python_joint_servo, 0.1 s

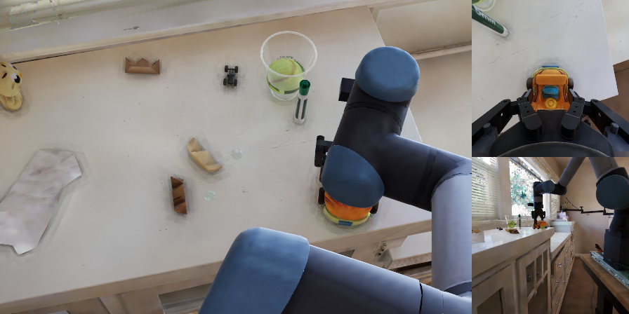R joints -233 -65 107 -132 -90 -12, 454 -373 53, 0 0 -100, -65 -76 0, 63. Camera 162 25 1004, 39 -24 -89, -52 -86 0
arm.servo_j([-4.058, -1.127, 1.866, -2.307, -1.570, -0.214])
arm.gripper.move(0.063)

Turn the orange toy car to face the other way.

arm.servo_j([-4.055, -1.113, 1.828, -2.284, -1.570, -0.209])
arm.gripper.move(0.023)
